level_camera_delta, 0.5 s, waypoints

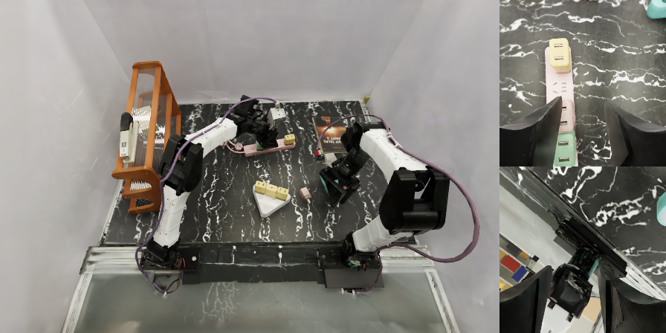R 269 707 282, -36 87 -35, 76 49 43, 51. L 84 733 560, 85 52 12, 15 -2 -99, 45. Camera 845, -2 86 51, 100 3 0

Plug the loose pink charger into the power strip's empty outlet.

R457537552487527438501 L492500516501495501501
